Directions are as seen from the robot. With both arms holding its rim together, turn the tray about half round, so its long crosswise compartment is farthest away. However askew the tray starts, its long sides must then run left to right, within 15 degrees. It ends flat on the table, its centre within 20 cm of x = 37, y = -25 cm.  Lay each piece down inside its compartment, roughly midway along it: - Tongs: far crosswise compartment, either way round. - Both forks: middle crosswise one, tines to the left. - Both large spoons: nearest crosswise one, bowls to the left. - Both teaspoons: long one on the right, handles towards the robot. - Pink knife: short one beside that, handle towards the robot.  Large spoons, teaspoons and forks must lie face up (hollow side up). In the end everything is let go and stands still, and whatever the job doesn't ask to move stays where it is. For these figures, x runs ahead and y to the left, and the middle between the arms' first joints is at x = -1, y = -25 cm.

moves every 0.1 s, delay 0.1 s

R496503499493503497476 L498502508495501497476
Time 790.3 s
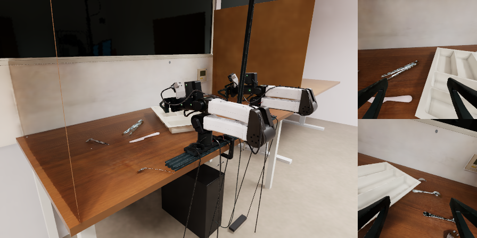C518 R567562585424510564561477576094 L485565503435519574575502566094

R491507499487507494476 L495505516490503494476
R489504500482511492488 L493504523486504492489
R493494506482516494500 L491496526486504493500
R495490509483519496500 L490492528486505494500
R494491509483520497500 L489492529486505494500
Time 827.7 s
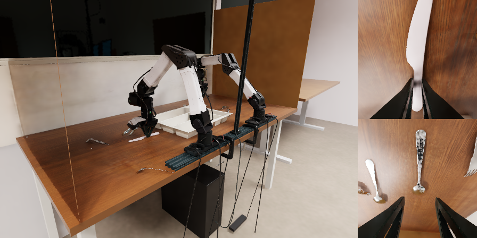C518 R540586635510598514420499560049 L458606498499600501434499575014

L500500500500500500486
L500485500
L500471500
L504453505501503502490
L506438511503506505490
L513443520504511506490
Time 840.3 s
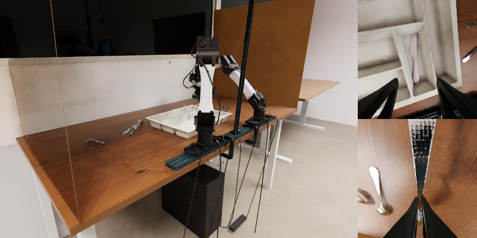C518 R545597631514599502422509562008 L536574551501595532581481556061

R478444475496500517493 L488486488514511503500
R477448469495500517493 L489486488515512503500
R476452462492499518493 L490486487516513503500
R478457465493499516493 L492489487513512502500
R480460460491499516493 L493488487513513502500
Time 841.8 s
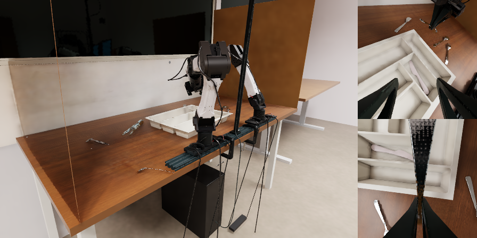C518 R535573596478591464421505561008 L523559543512561578594469510061

R485464459489500515493 L501491487514514502500
R484462457489500516493 L503489487515516503500
R484461454488499517493 L502488487517517503500
R486463459489499515493 L504491487515515502500
R485462457488499516493 L506490486516517503500
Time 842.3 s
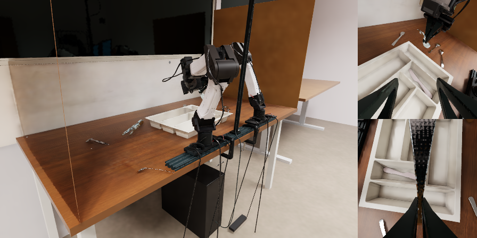C518 R532568582468581451420505560008 L519554541520546587596471493061

R485462455486500516493 L505488485517518503500
R487464459488500514493 L505490486515516503500
R487461457487500515493 L507489485516517503500
R487460454485500516493 L507487484518518503500
R490462458486499514493 L507490485515515502500
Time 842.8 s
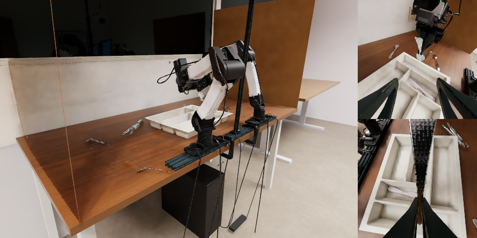C518 R528562569458569441420503560008 L515549538530529591594478476061

R491460456485499514493 L508493484514517502500
R490459454484499515493 L506493483515517502500
R492461458486499513493 L505496484513515501500
R494459456484499513493 L508497483512516500500
R494459454483499514493 L507497483511516500500
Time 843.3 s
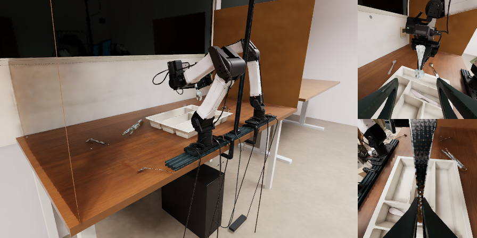C518 R524556556450554432419500559008 L512542536541511591591491460061

R497462459484499510493 L507501485507513498500
R502467469486498505493 L509504485504512496500
R503473482490499503493 L508503486504511496500
R503477487494498503493 L513502498504510496500
R503477488496498504493 L519503509501510494500
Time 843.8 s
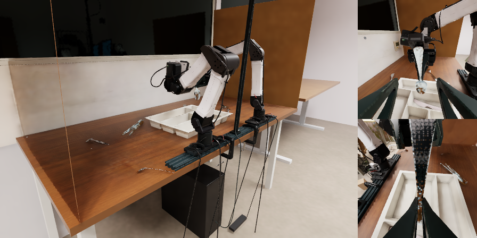C518 R521552548446542428420501561008 L512537534551497586586504449061

R503477488497497505493 L518506508498507494500
R502477488497497505493 L516504510498504496500
R502480490498498505493 L514499512
R500485495499499504493 L513498514
R499491498 L509495513502498501500
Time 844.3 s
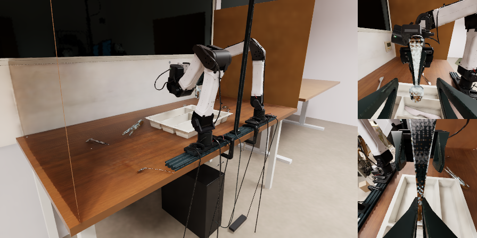C518 R522548545446539426419501559008 L519540539559495581581497441061

R498496500 L506493511504498503500
R498498501 L503495507503498503500
R498498501 L502495506503498503500
R498499501 L504495505503499503500
L506495506504500503500
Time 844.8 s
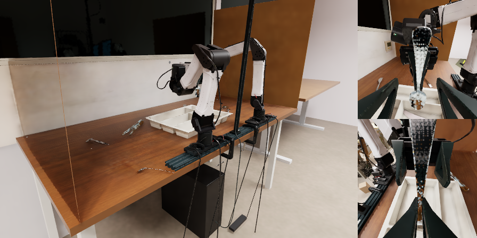C518 R522546545445538425419501559008 L521539543557495582582496443061

L506496506503500503500
L505496506503500503500
L504493503504499503500
L502495501503499503500
L501496500503500503500
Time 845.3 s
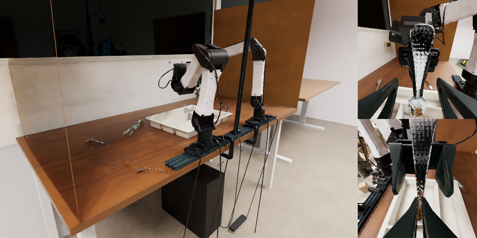C518 R522546545445538425419500559008 L523539546557495582582496443061

L502495499503500503500
L502495498503500503500
L502495498503501503500
L502495498503501503500
L502495498503501502500
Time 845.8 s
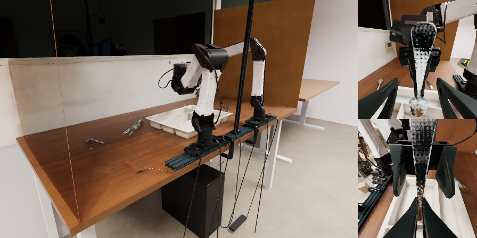C518 R522546545445538425419500559008 L523539546557495582582497443061

L502496498
L502497498
L502498498
L502498498
L501499498
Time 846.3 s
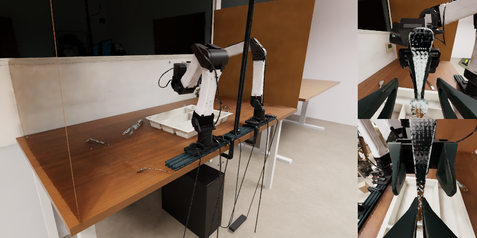C518 R522546545445538425419500559008 L523538546557494582582499443061

hold
hold
hold
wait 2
L500501500499500499460
L500501500499500499460
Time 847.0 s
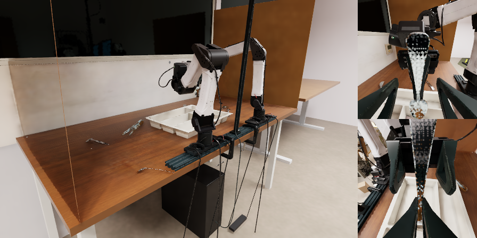C518 R522546545445538425419500559008 L523538546557494582582500443051

L500501500499500499460
L500501500499500500477
L500501500499499500490
L499501500499499500490
L499501501500499500490
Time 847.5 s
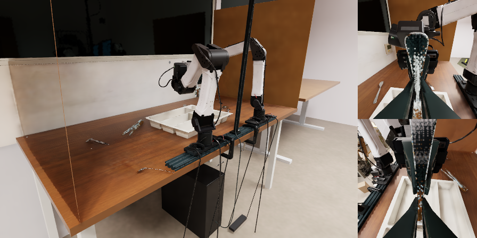C518 R522546545445538425419500559008 L523538546557494582582500443010

hold
hold
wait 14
R500500500500500500534
R500500500500500500534
R500500500500500500522
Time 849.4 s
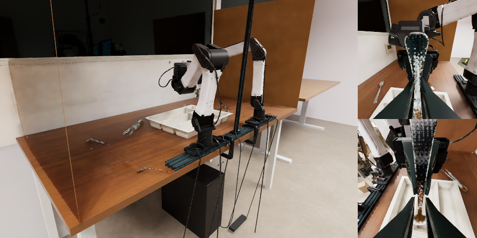C518 R522546545445538425419500559029 L523538546557494582582500443010

hold
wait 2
R506496508
R511493515
R516490526501502502500 L497503492498501501490
R517492534501504503500 L493506486496501503490
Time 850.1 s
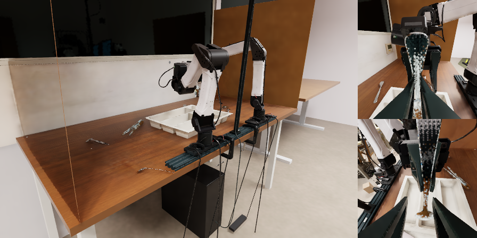C518 R526544546446539425420504560040 L523538546557494582582499443010

R517495535501505503500 L491505481496501504490
R514503530500510501500 L494500483499502508490
R513510524499515499500 L499500488498503510490
R516515517496519494500 L501499492498503512490
R520516512492522489500 L499489495503503515490
